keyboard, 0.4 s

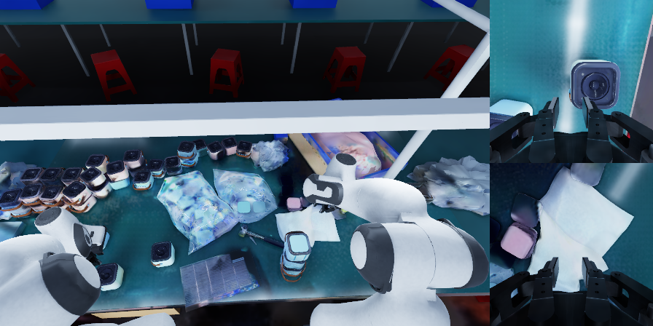R 340 950 565, -4 100 2, 54 3 -84, 30. L -563 972 347, 0 100 0, 16 0 -99, 30. Camera 1114, 1 76 65, 100 -1 0

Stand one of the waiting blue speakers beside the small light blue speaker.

-
